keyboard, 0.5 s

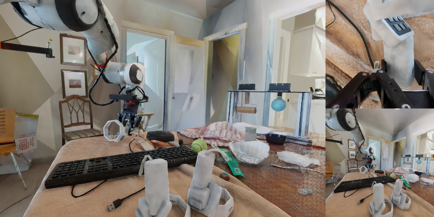R -172 197 828, -12 97 -22, -89 0 46, 44. Camera 246, 0 9 100, 100 -2 0

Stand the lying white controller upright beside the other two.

> r1 s1 x40
